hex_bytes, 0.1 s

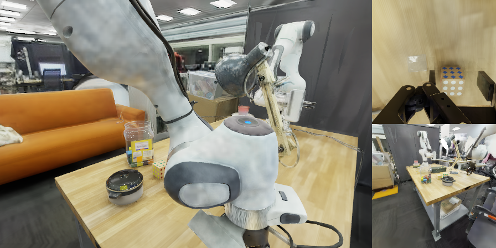R 144 414 299, 15 98 12, -59 -1 81, 58. Camera 440, 0 29 96, 100 -1 0

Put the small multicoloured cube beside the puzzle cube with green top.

7FC7FE7FC800800800636
